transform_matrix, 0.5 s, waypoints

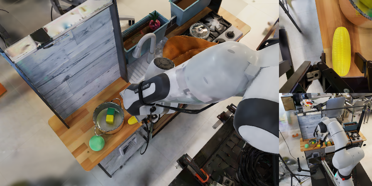R 608 123 18, 4 27 -96, 99 -15 0, 60. Camera 345 360 944, 34 -30 -89, -67 -74 0
matrix: 0.146 0.989 0.037 0.608 0.951 -0.150 0.272 0.123 0.274 -0.004 -0.962 0.018; gripper: 0.060

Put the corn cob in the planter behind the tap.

matrix: 0.128 0.991 0.037 0.609 0.953 -0.133 0.274 0.122 0.276 0.000 -0.961 0.018; gripper: 0.020
